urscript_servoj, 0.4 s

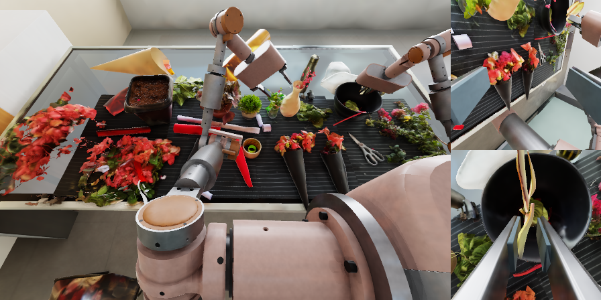R joints 155 -83 -121 -71 12 106 50, 647 -283 192, 45 -22 -87, -47 -88 -3, 16. L joints -134 -94 101 -94 -56 112 -45, 538 142 301, -1 -72 -69, -2 -69 72, 78. Camera 8 320 757, 50 2 -87, 2 -100 -1
servoj([2.7012, -1.4455, -2.1118, -1.2472, 0.2148, 1.8535, 0.8663]) # right
rq_move(202) # right
servoj([-2.3376, -1.6411, 1.7708, -1.6396, -0.9794, 1.9570, -0.7925]) # left
rq_move(0) # left

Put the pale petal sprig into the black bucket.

servoj([2.7133, -1.4320, -2.1093, -1.2286, 0.2006, 1.8735, 0.8527]) # right
rq_move(215) # right
